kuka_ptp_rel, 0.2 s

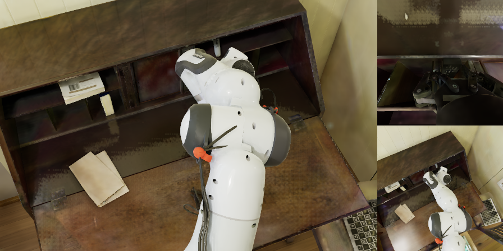R joints -35 48 18 -94 45 174 -70, 743 -289 37, 62 2 -78, -1 100 1, 70. Camera -158 84 1198, 53 -17 -83, -32 -95 -1

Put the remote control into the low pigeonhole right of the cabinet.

PTP_REL {A1 -5.80, A2 -4.62, A3 5.61, A4 -6.52, A5 2.77, A6 1.36, A7 -4.39}
GRIP(79.5)
